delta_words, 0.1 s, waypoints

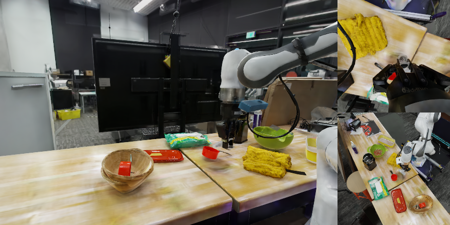R 233 241 629, -1 100 -1, -77 -1 -63, 32. Camera 352, 0 19 98, 100 -1 0

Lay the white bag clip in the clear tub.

R right 69 up 13 away 84 tipaway 2 cw 37 tipright 1 close 32
